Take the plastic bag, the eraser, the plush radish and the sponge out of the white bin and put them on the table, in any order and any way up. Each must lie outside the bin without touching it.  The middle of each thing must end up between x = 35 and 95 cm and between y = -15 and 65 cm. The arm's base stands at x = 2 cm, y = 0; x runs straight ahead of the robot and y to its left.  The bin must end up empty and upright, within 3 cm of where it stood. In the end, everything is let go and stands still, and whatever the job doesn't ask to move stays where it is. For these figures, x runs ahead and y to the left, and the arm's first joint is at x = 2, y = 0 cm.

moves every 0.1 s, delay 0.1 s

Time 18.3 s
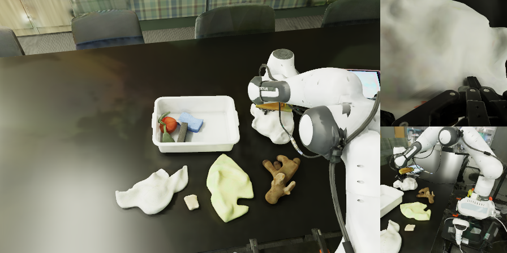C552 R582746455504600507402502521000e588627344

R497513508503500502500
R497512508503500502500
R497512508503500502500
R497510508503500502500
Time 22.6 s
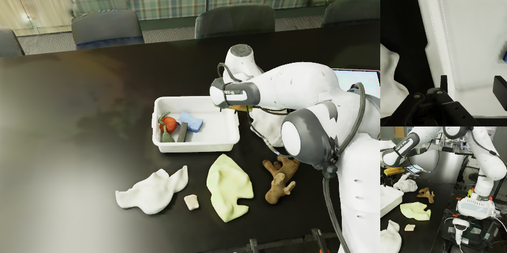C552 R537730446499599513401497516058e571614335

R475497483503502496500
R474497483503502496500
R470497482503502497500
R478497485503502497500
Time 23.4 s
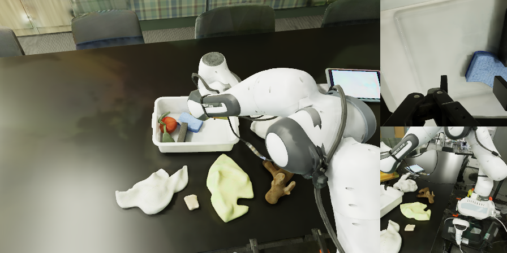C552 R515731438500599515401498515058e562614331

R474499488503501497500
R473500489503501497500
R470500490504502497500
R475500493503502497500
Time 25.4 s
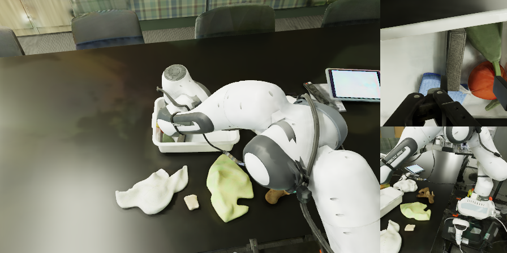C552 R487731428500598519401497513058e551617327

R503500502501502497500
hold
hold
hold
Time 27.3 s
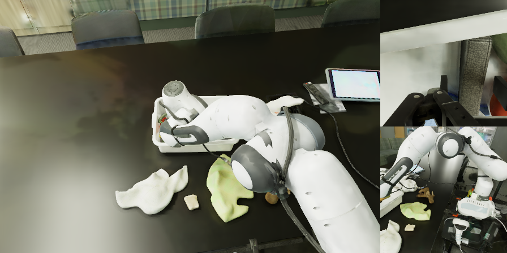C552 R491753432506598519401503517058e547633333

R496514509502500503500
R497513509501500503500
R497512509501500503500
R497510509501500503500
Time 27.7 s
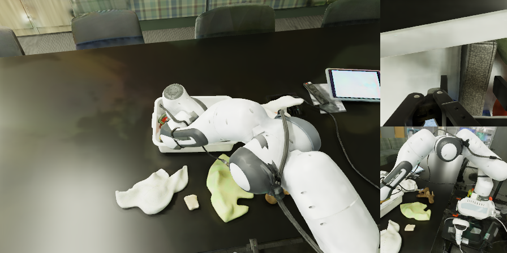C552 R491757433506598519401503517058e546637334

R497510508501500503500
R497510507501500503500
R498508506501500503500
R498507506501500503500
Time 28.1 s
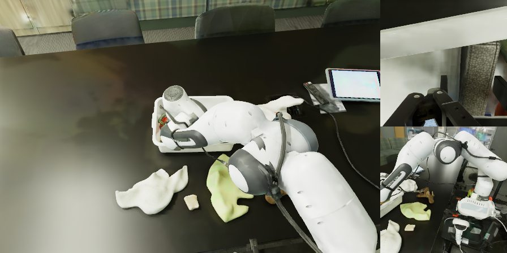C552 R491760434506598519401503517058e546640334

R498507506501500503500
R498505506501500504500
R498503506501500504500
R497502506501500504500
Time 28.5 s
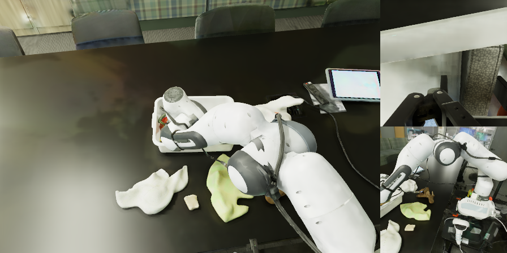C552 R491761434507598519401503517058e546642335

R497501505501500504500
R496501504501500504460
R497501504501500503460
R497501502501500503460
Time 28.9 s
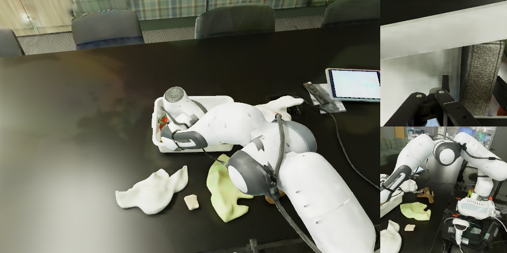C552 R491761435506598520401502517050e546642335

R498501501500500502460
R498501499499500502464
R498501498499500501469
R498501498499499501470
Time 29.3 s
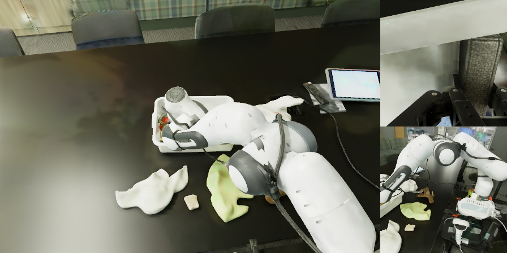C552 R491761436504598521402501517030e547642335

R499501498499499501470
R499501498
hold
hold
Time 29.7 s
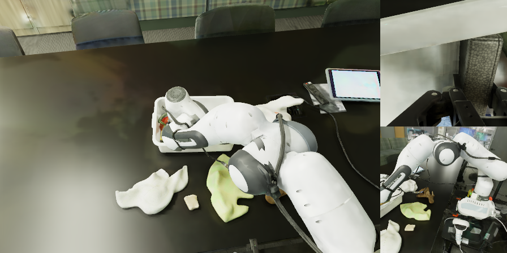C552 R490762436503598520402500518030e547642335

hold
hold
hold
hold
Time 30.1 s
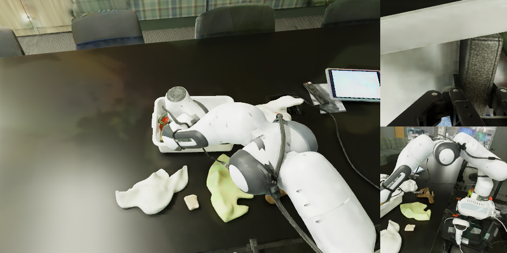C552 R490762436503598520401500517030e547642335

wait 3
R499493495
R499486491
R500469491
R501453492
R504433494
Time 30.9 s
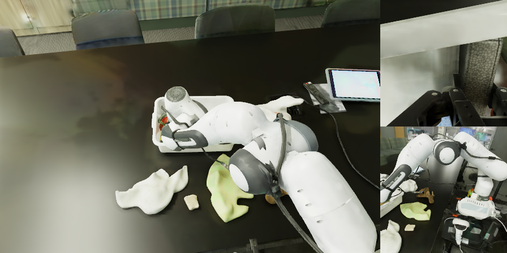C552 R489760435502598520401499516030e547640335

R506419494
R517414489499500497490
R526414485498499497490
R539431480498497497490
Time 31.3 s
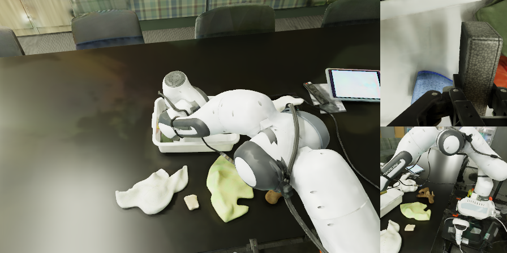C552 R488737436500598522401497515030e550626331

R549447476498496497490
R555461474498496497490
R544474477498497497490
R543481477499497498490
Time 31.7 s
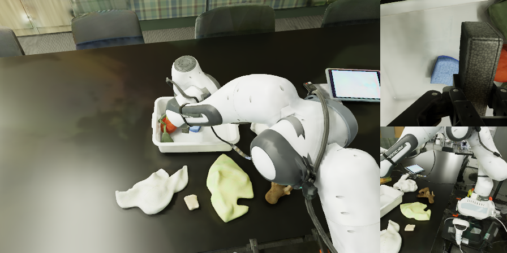C552 R498726433501598521401499511030e555614328

R544484478500496499490
R549485477500495499490
R541486481500496500490
R543486481500496500490
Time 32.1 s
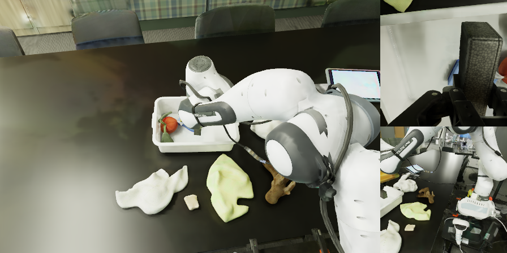C552 R510724429501598520400500506030e561605324

R544487480501495500490
R549488478501495500490
R540488481501496500490
R541488480500496500490
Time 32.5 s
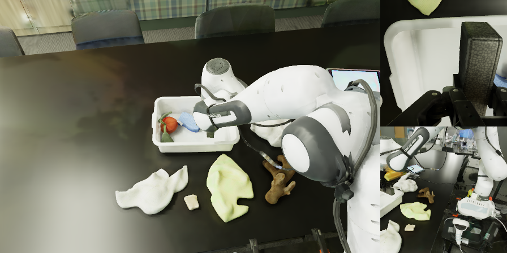C552 R520723426500598520400500501030e566601322

R542488480500495500490
R547488479501495500490
R539489483501496500490
R540490482501496500490
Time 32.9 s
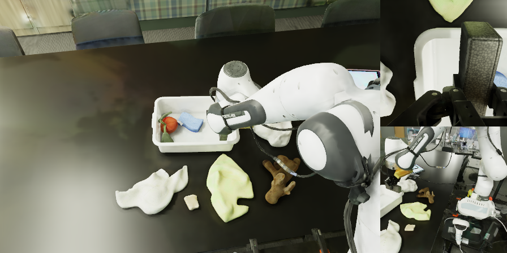C552 R532723422499598520400500496030e572596319

R541492481501495500490
R545493480501495500490
R537493483501496500490
R537498483501496500490
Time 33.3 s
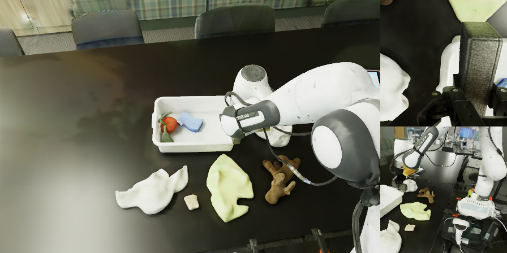C552 R543724419498598520400500491030e576593316

R536504483501496500490
R539510482501495500490
R531507486501497500490
R527513488501497500490
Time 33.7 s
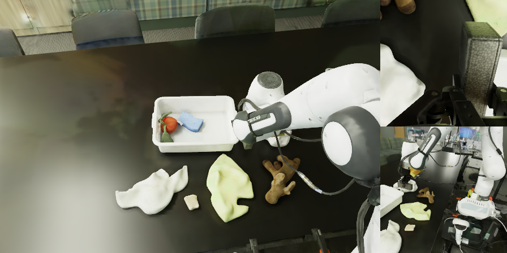C552 R555729414497598519401500486030e581592316

R523520490
R522529491501497500490
R517524494
R513530497
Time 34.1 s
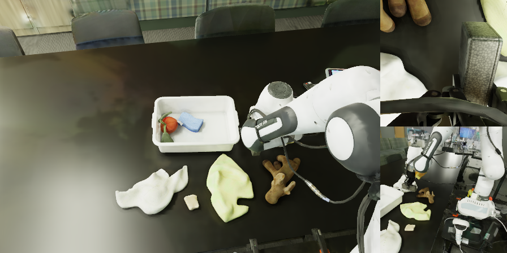C552 R561736411496598519401500483030e582593318

R509534499
R507532501
R506535502
R506533504
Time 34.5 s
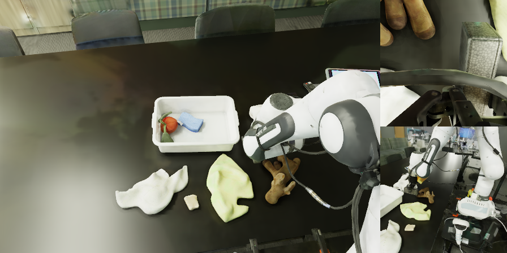C552 R562746409495598519402499483030e583598324

R506524507
R505521510
R504518511
R504513511
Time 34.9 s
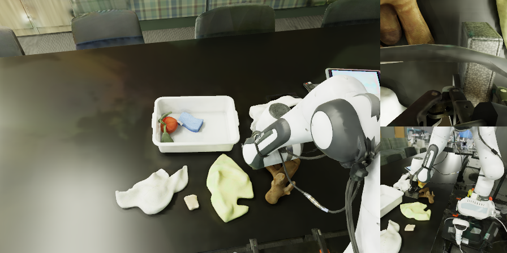C552 R563754408495598519401498483030e582603328

R504512510
R503511510
R503509510
R503508510
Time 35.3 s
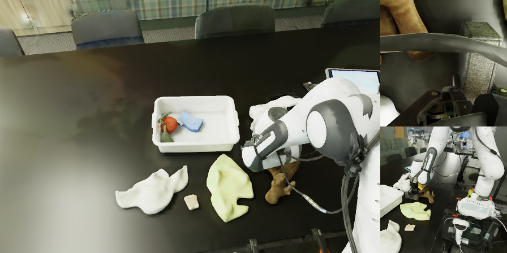C552 R563759408495598519401498483030e582606331

R503508510
R504506509
R504505509
R504505509
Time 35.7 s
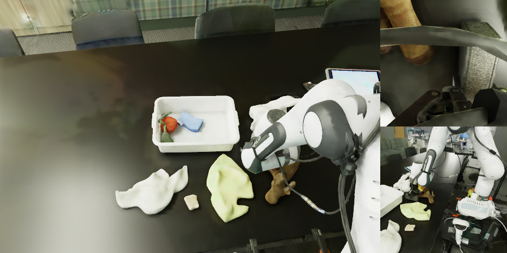C552 R563762409495598519401498483030e581608333

R504503509
R504501509
R504500508501499498522
R504500508501499498522
